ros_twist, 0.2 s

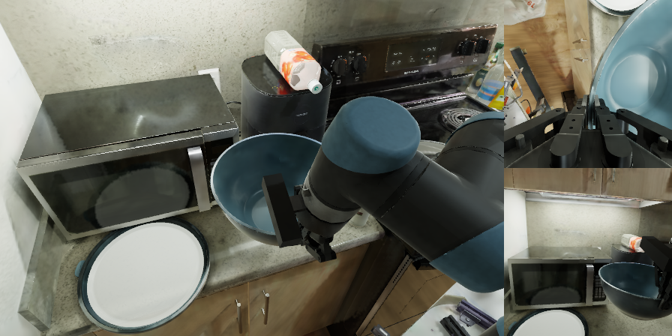R 324 171 255, 28 -11 -95, 89 -33 30, 5. Camera 124 418 683, 61 -42 -67, -57 -82 0

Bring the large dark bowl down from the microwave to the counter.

twist: {linear: {x: 0.029, y: -0.107, z: -0.185}, angular: {x: -0.01, y: 0.01, z: 0.12}}
gripper: {position: 0.000}
